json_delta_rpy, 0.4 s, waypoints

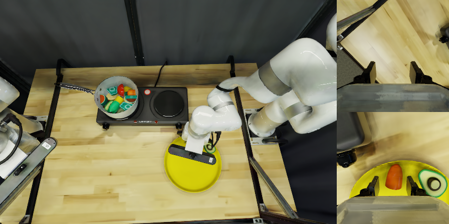R -74 -205 41, 0 1 -100, -30 -95 0, 52. L -171 308 285, 0 0 -100, 80 -60 0, 59. Camera -299 -82 886, 40 -2 -91, -4 -100 1

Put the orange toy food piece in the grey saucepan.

{"right": {"position": {"x": 0.7, "y": -0.8, "z": -18.8}, "rotation": {"roll": -0.2, "pitch": -0.1, "yaw": 0.0}}, "left": {"position": {"x": 0.0, "y": -0.1, "z": 0.0}, "rotation": {"roll": -0.4, "pitch": 0.0, "yaw": -0.4}, "grip": 0.67}}
